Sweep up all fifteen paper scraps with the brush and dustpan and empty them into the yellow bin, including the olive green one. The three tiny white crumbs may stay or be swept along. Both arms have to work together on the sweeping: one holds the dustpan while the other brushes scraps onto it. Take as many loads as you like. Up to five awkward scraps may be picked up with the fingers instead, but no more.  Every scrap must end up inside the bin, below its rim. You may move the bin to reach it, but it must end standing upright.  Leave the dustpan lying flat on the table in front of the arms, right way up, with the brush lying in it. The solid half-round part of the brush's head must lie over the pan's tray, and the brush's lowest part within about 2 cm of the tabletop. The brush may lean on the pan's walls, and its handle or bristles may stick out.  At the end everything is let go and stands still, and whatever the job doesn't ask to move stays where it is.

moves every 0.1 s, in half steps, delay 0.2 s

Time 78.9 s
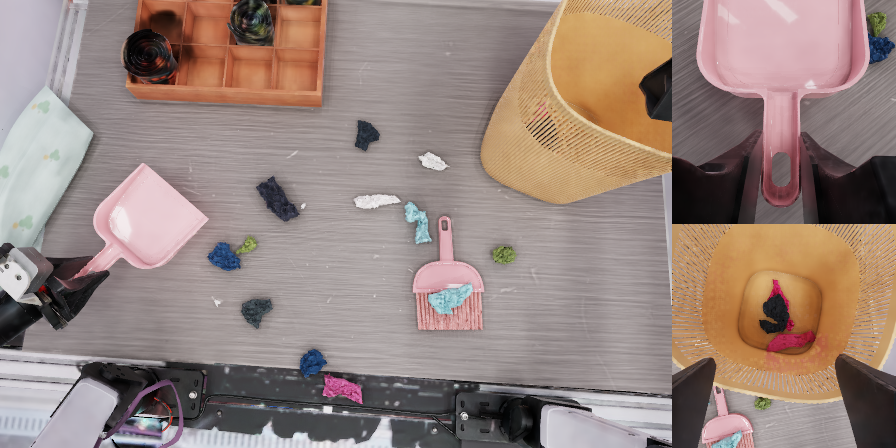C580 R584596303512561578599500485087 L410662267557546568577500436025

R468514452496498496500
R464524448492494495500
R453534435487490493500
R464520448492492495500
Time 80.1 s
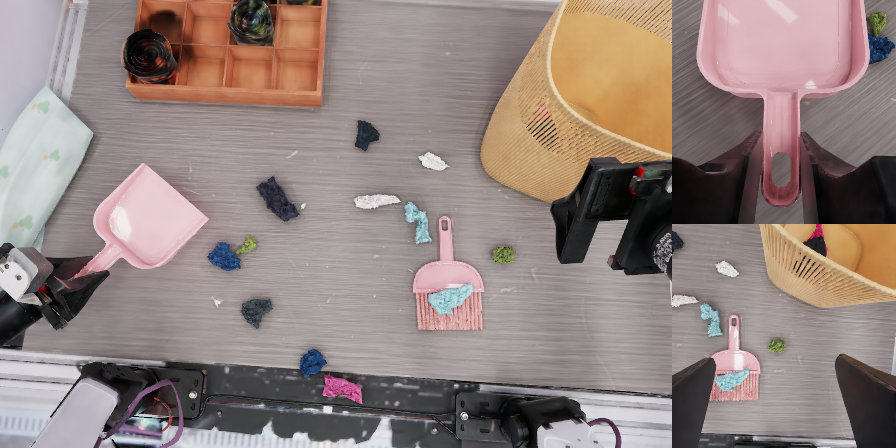C580 R563607277497568573599492511087 L410662267557546568577500436025

R465552458480474479500
R463552455480472479495
R463556455480472477495
R467550458482474479500
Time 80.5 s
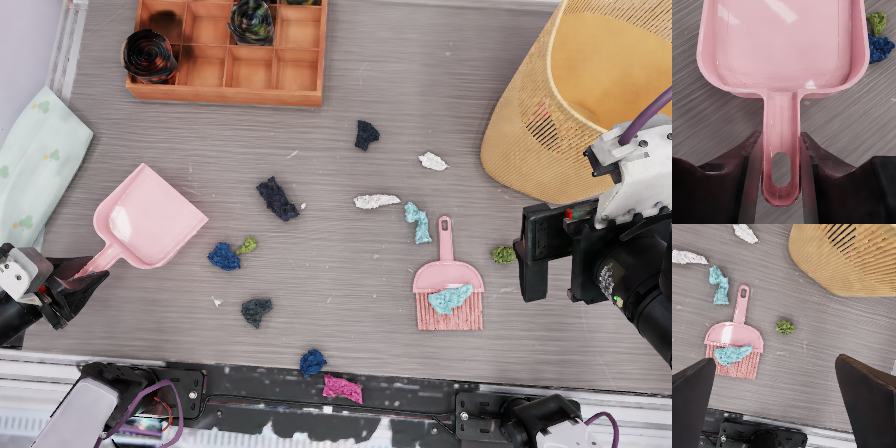C580 R555613271492574566596487526087 L410662267557546568577500436025

R465552454480472479500
R465554454480472477500
R469550458482474479500
R465554454482472479500
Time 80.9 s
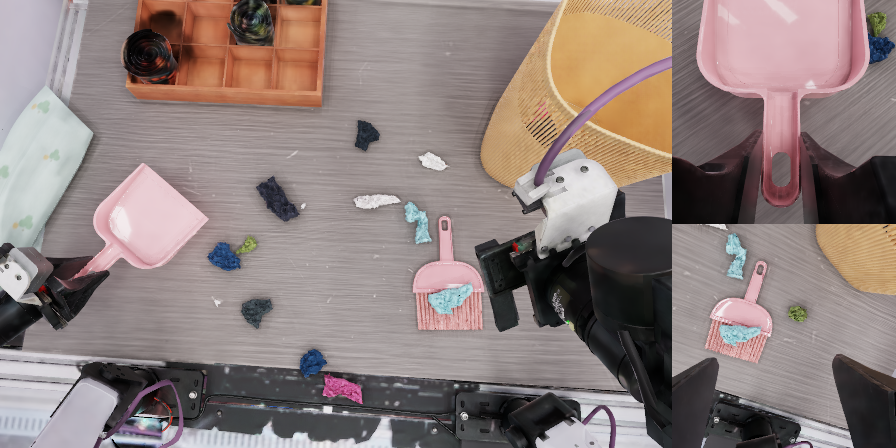C580 R548621265487580559589484542083 L410662267557546568577500436025

R465556454482472477500
R469550458484476479500
R467552456482474479500
R465556456482474477500
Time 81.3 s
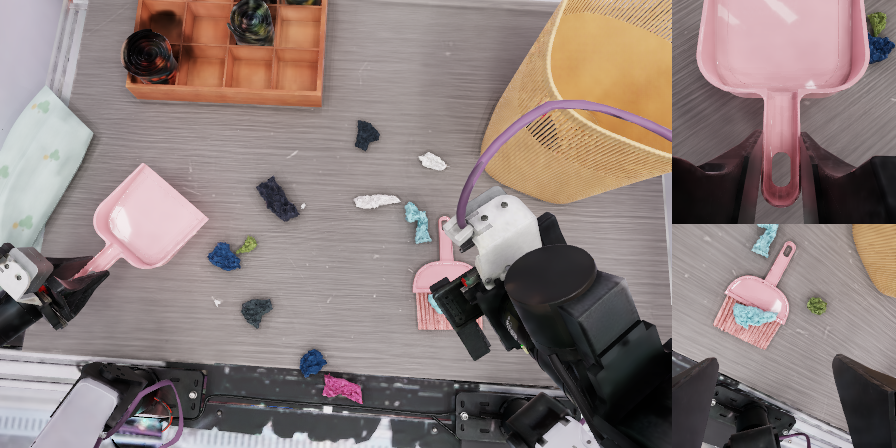C580 R540628258483585550579482558083 L410662267557546568577500436025

R469554460482478477500
R463558457480476477494
R463558455480476477494
R467552458482478479500
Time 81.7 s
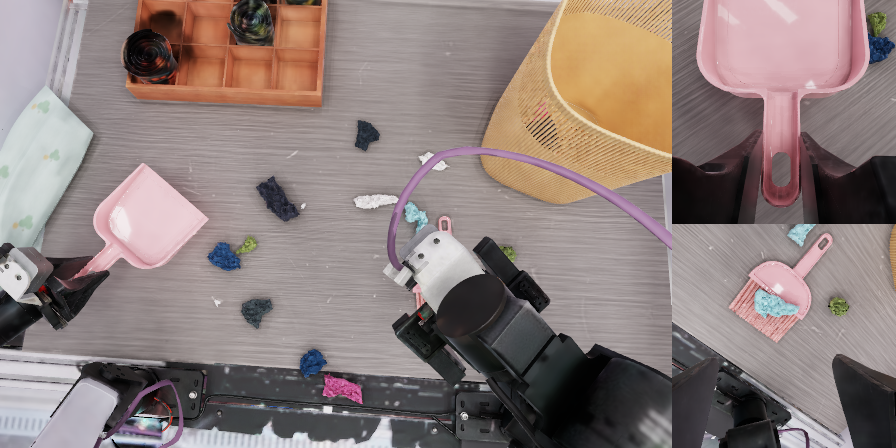C580 R534635252482589541568481571082 L410662267557546568577500436025

R463556455482474479500
R459556453480474479500
R461550455483476483500
R455554453481474483500
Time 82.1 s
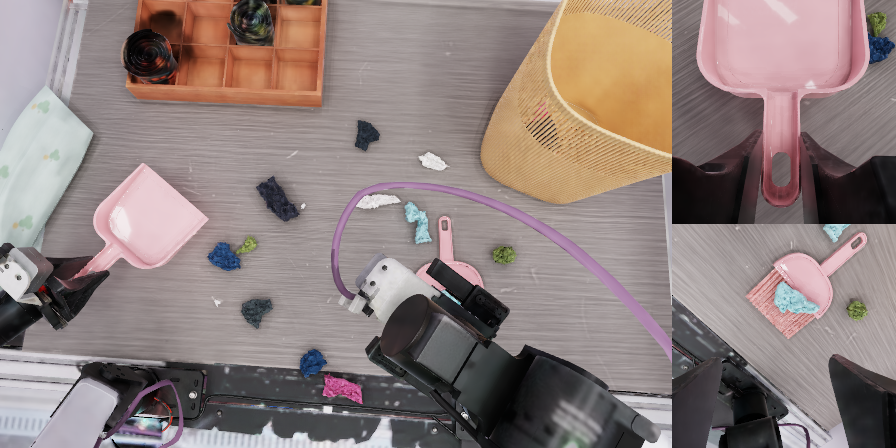C580 R528642245485593532556481581078 L410662267557546568577500436025

R452558451481472483500
R459550455483474483500
R454556451481470481500
R454556449481468481500
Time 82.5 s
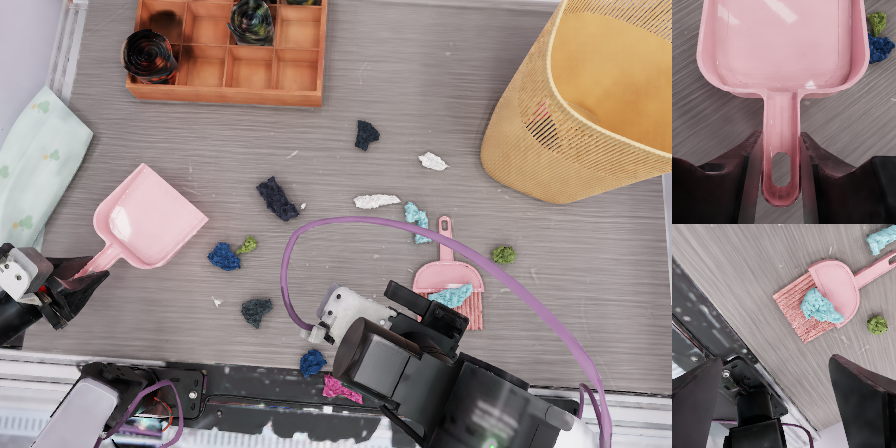C580 R520649239487597522543485589078 L410662267557546568577500436025

R461550455483470483500
R458554451483468483495
R456552449481466483495
R460546453483468483500
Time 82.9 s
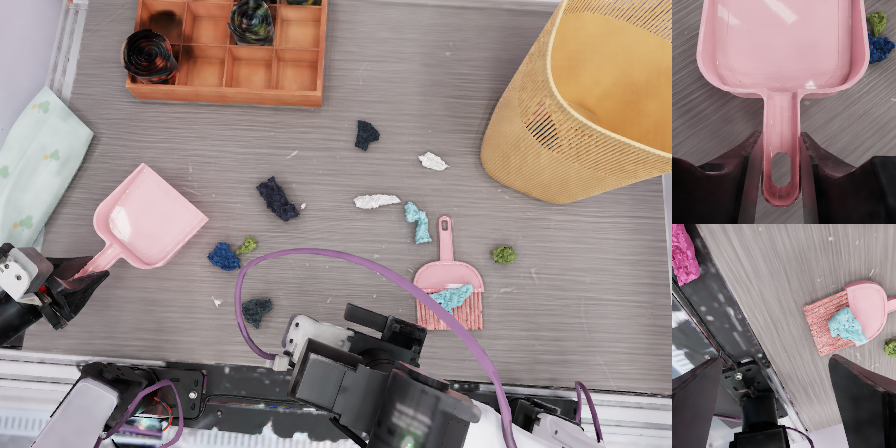C580 R514656233491599513530490595077 L410662267557546568577500436025

R456550451483468483500
R455542457485472487500
R453536459487474491500
R460526467490478495500
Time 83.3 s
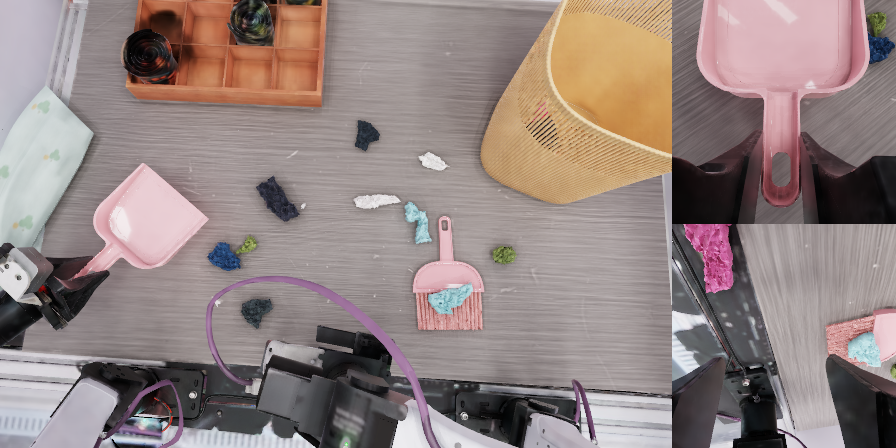C580 R508665226499600505516495599074 L410662267557546568577500436025

R468522470492484497500
R474518476494490496500
R476518478496492496500
R478516479498494496500
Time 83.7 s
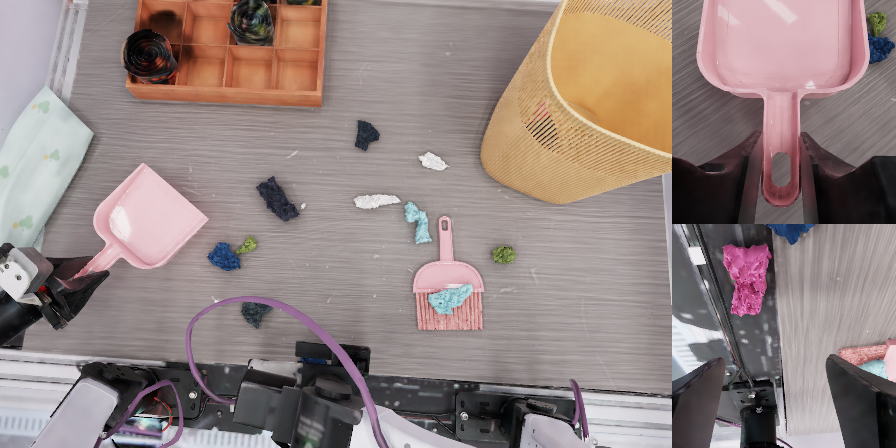C580 R504670222500600501509499600074 L410662267557546568577500436025

R483514481498494496500
R485512481
R487512483
R489514481
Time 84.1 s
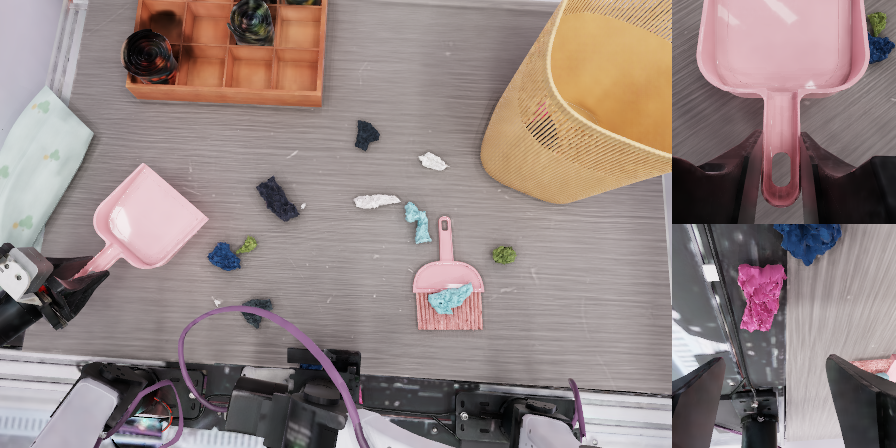C580 R501673221499600501506499600074 L410662267557546568577500436025

R491512483
R493508484
R497506488
R499502488498500494500
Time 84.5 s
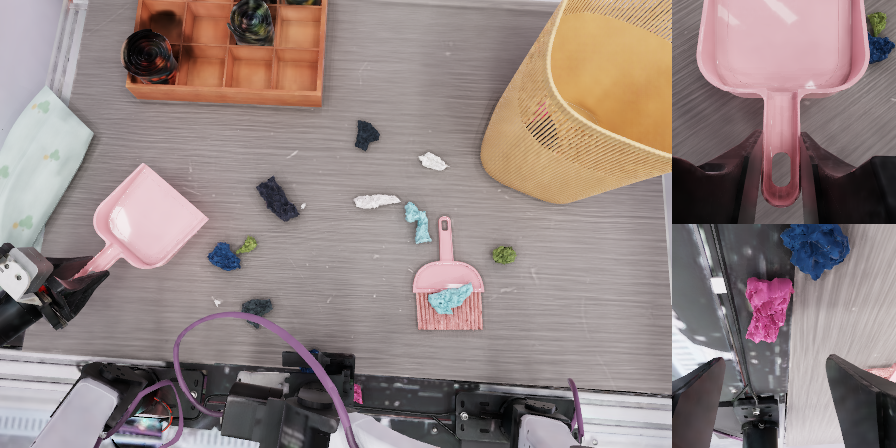C580 R500674220499600501505499600074 L410662267557546568577500436025

R499502488498500494500
R501502490498500494500
R501502490498500494500
R501500490498500494500
R502498494
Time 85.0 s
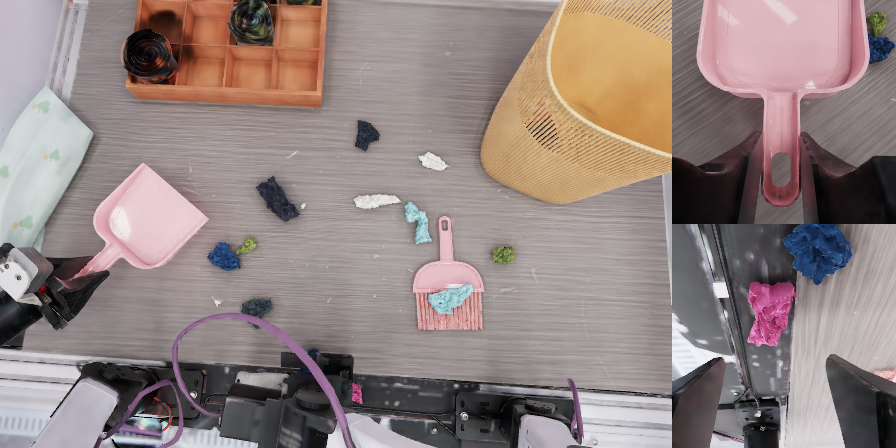C580 R500675219499600500505500600074 L410662267557546568577500436025

R502496496
R506496500
R506498500
R504498500
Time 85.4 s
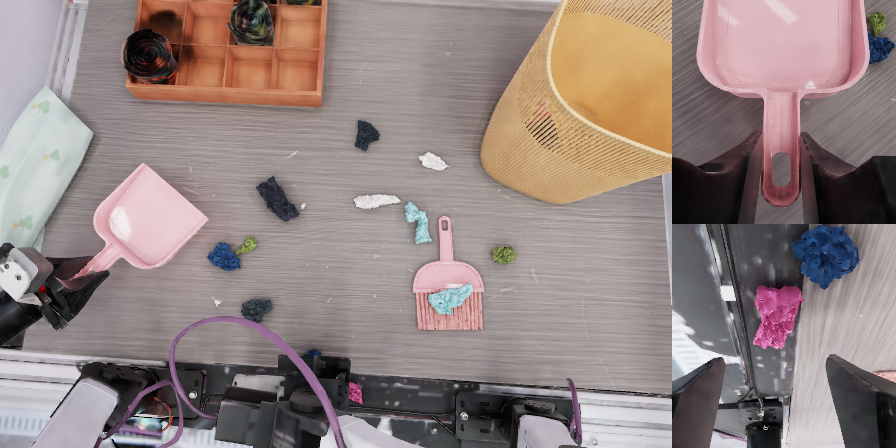C580 R499675218500600500505500600074 L410662267557546568577500436025

hold
hold
hold
hold
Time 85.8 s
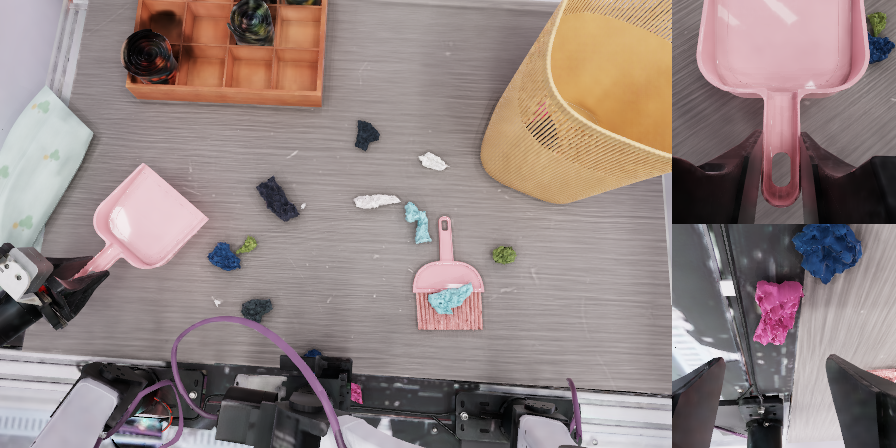C580 R500675218501600500506500600074 L410662267557546568577500436025

R498526502500500500494
R498550504500500500494
R500568504500500500488
R506582504500500498488
R506570504500500500490
R502552504
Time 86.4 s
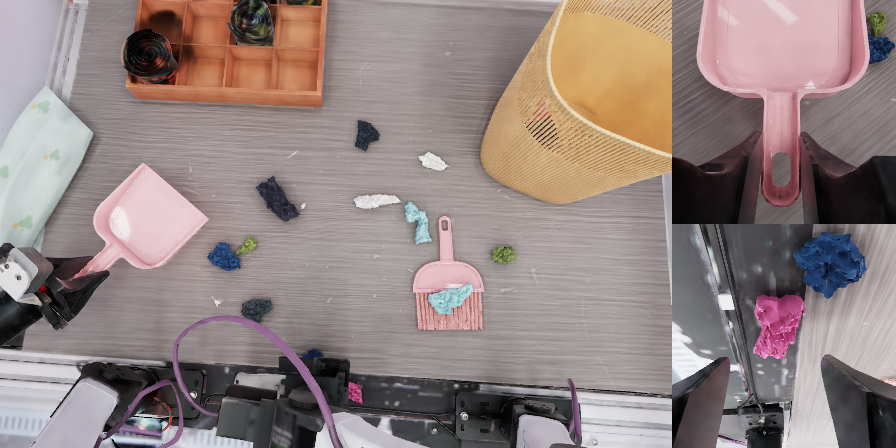C580 R500681218502600499506501600060 L410662267557546568577500436025

R500534504
R502524504
R506520504500500498494
R512518503500500496494
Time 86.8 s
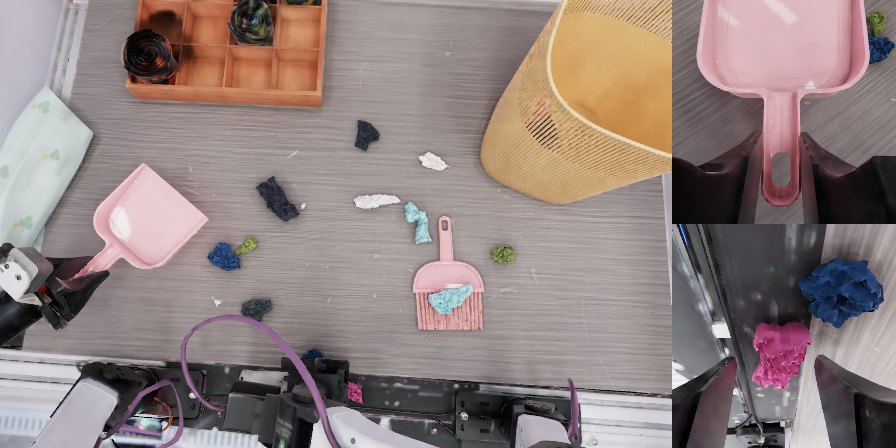C580 R498685218500600500506500600057 L410662267557546568577500436025

R514518503500500496488
R512516503500500496488
R512514503500500498488
R508510503500500498488
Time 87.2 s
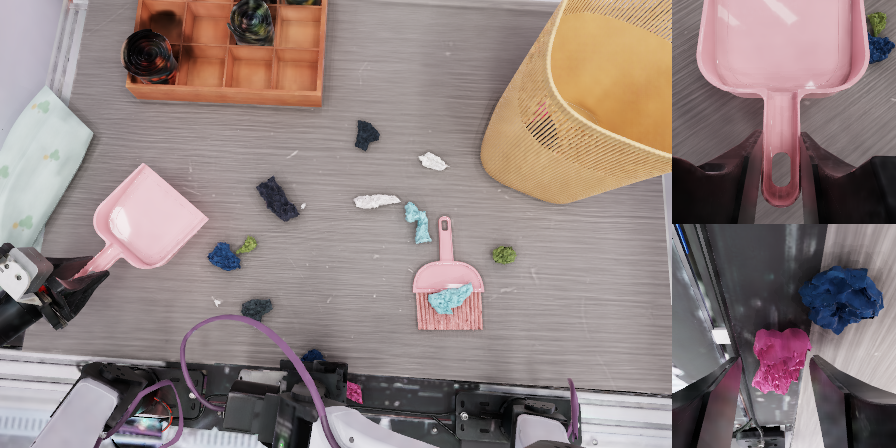C580 R499686218500600500506500600044 L410662267557546568577500436025

R504506502500500500488
R500500502502500500488
R500500502502500500488
R502500502500500500488
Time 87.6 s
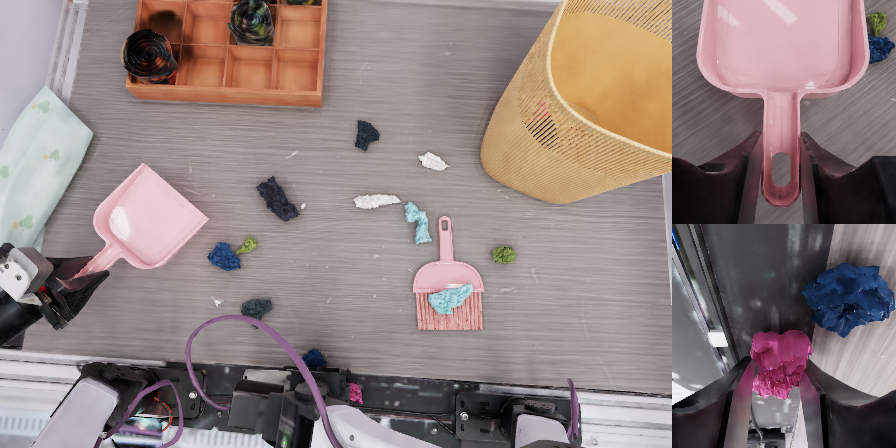C580 R500688218501600499506500600028 L410662267557546568577500436025

R502500502500500500488
R502500502500500500489
R502498502502498500490
R500498500500498500494
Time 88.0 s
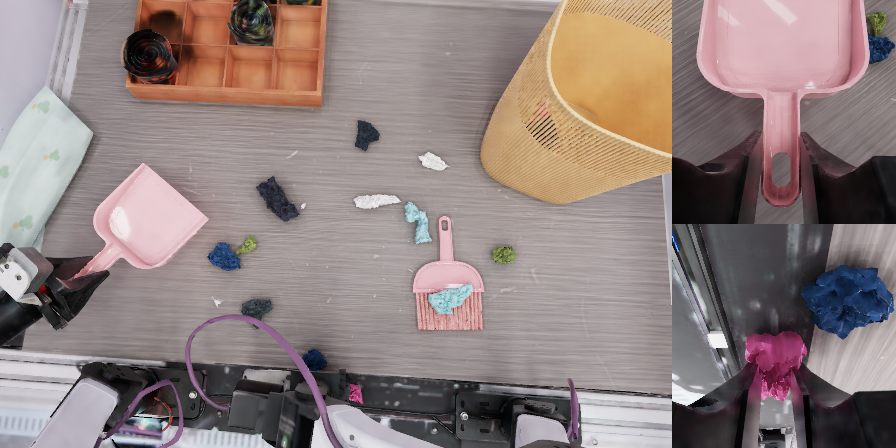C580 R500688218501600499506501600020 L410662267557546568577500436025

R500498500500498500494
R500498500500500500494
R500498500500500500504
R500486500
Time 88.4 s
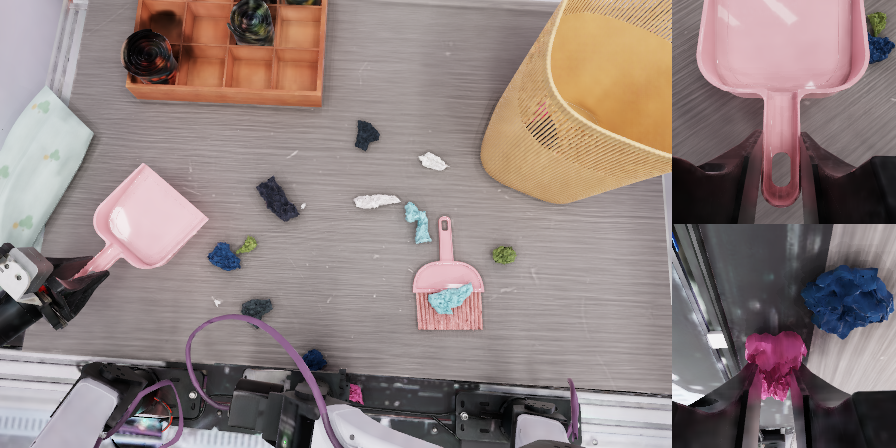C580 R500688218501600499505501600019 L410662267557546568577500436025

R502474500
R500446500
R498420500
R492390501
R486374501500500506500
R492400501
R502436500
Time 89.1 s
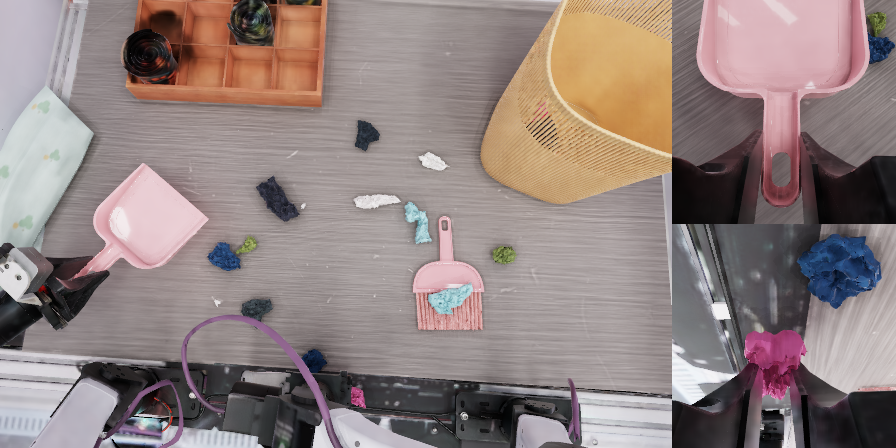C580 R499678218501600499505500600018 L410662267557546568577500436025

R510466499
R506478498
R498478498
R494480500
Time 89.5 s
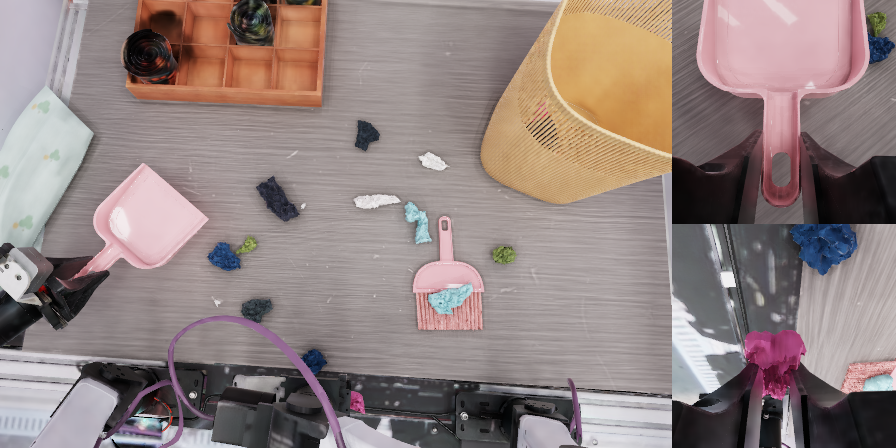C580 R500672218503600499505501600018 L410662267557546568577500436025

R490480501
R490482501502500506500
R492488501
R496494500
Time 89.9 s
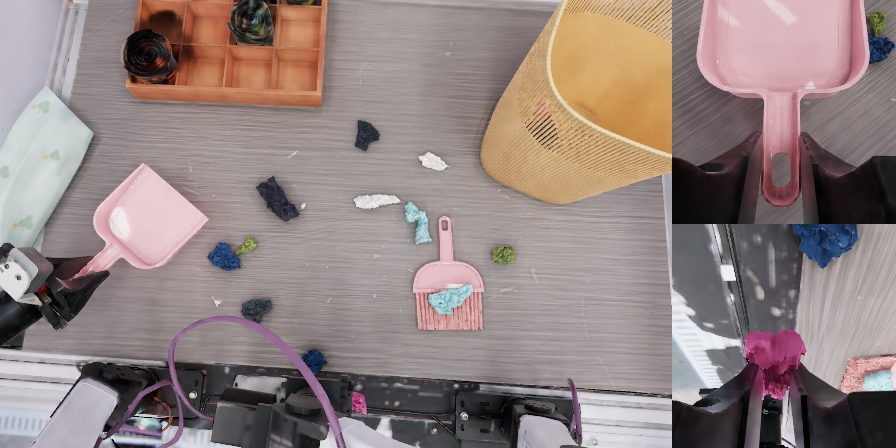C580 R500670218502600499505500600018 L410662267557546568577500436025

hold
hold
hold
hold
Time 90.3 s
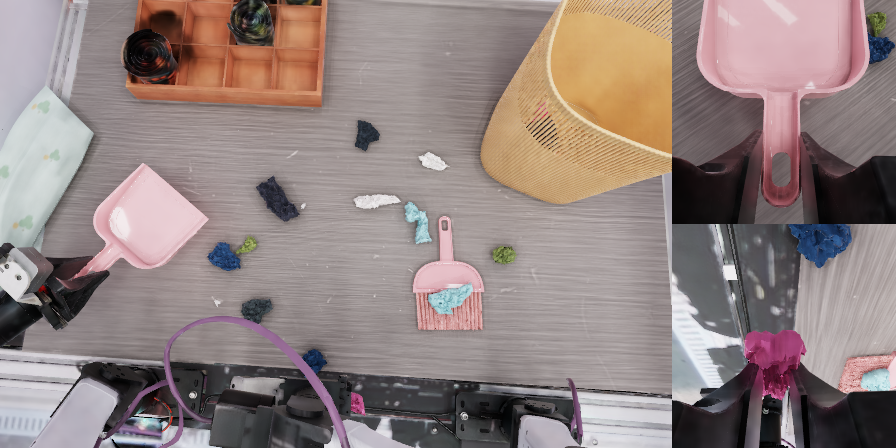C580 R500669218501600500506500600018 L410662267557546568577500436025

R522470522506514506500
R543436545513526511500
R563404566519538517500
R580392578525546516500
R588400576525546510500
R587408572525546506500
R581410572523546506500
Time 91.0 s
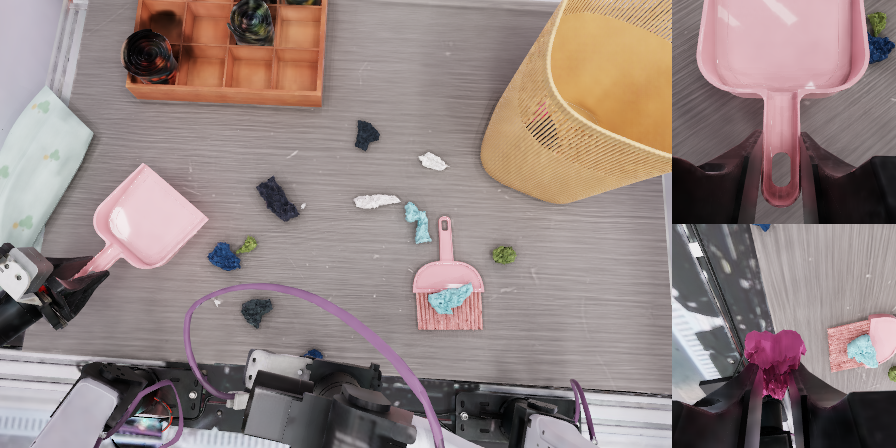C580 R508652229489599510525493597018 L410662267557546568577500436025

R580408574525546510500
R579410572525546510500
R579414570525546510500
R577420567523546510500
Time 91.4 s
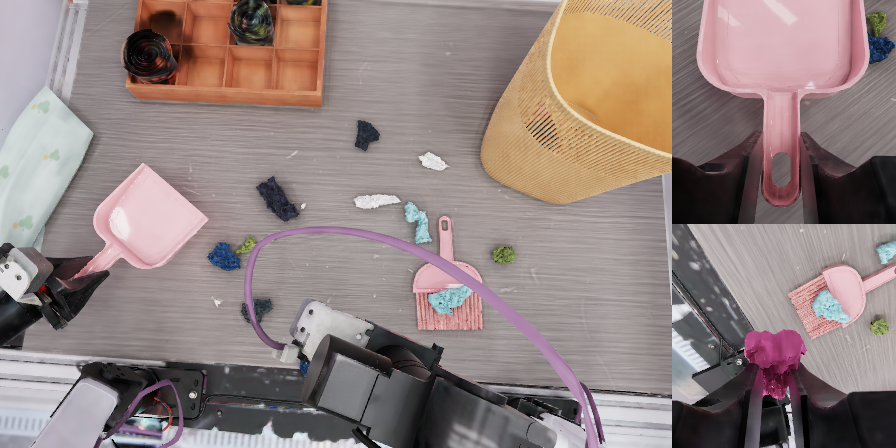C580 R520637240485596524547486587018 L410662267557546568577500436025

R575426567523546510504
R573432565523546512500
R571436563523546512500
R569440563525546512500
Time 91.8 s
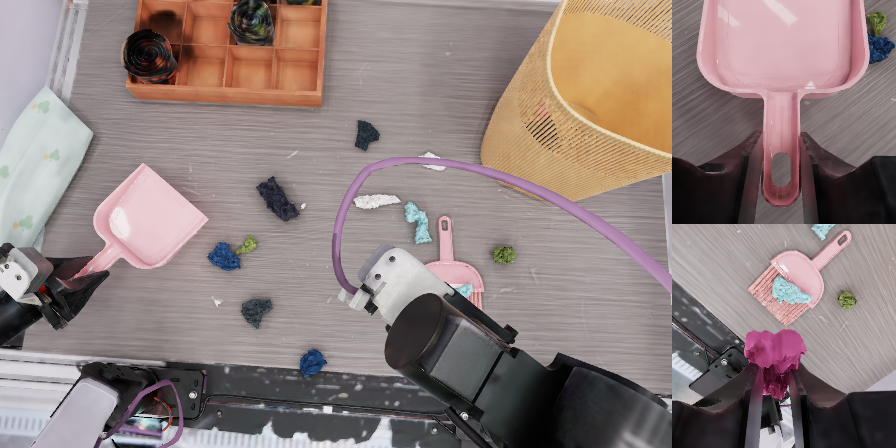C580 R531624249484591538567482572018 L410662267557546568577500436025

R567442563525546514500
R567444563525544514500
R565444564525544516500
R563446566527544516500
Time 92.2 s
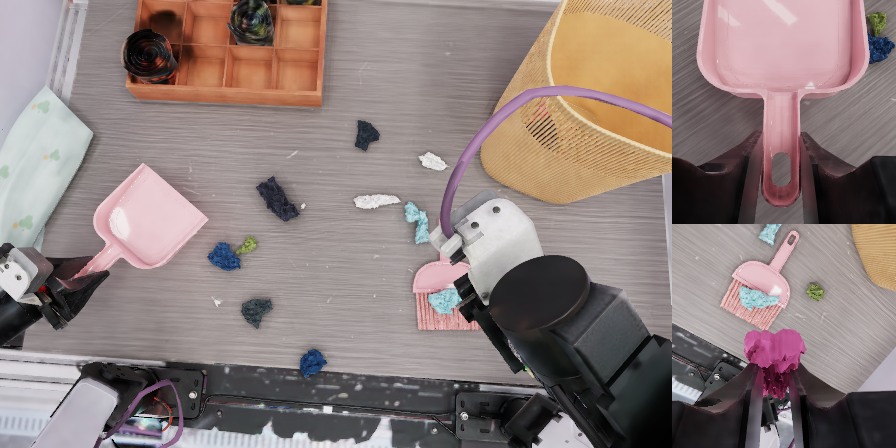C580 R543614257488585551583481552017 L410662267557546568577500436025

R559448566527542518500
R557450570529542518500
R555448572532542520500
R551446574532540522500
